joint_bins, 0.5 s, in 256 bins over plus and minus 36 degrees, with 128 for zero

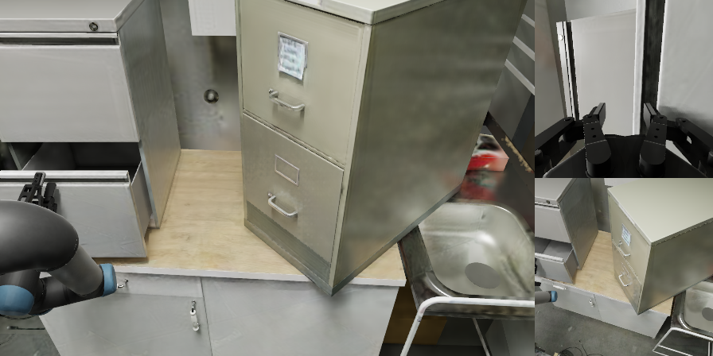R joints -160 -49 112 -268 -106 83, 571 278 344, 91 4 41, 41 2 -91, 49. Camera -208 -288 976, 79 3 -61, 4 -100 0

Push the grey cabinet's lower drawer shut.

129 129 129 126 127 128 149
